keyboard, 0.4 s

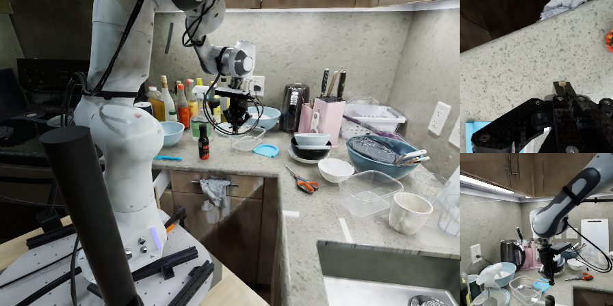R 23 415 966, -11 98 -18, -87 -1 49, 6. Camera 544, 0 47 88, 100 0 0

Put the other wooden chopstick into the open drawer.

> a33 r34 s22 i2 q9 j1 x6
